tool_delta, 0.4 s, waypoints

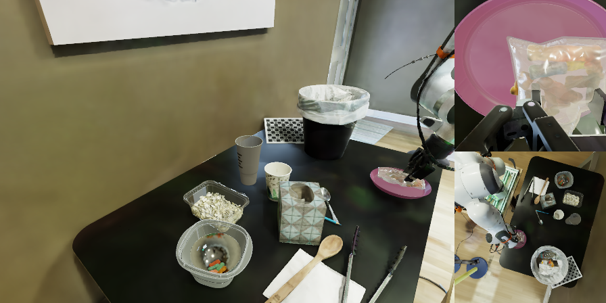R 608 497 722, -33 93 16, -45 0 -89, 49. Camera 553, -1 46 89, 100 3 0

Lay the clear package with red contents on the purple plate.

R511498526500500500460
